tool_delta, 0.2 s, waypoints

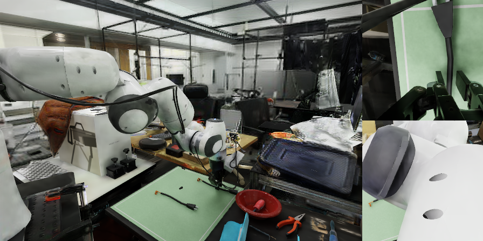R 171 532 843, 9 99 12, -62 15 -77, 24. Camera 552, 0 23 97, 100 2 0

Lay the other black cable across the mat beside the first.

R500500500500500500476
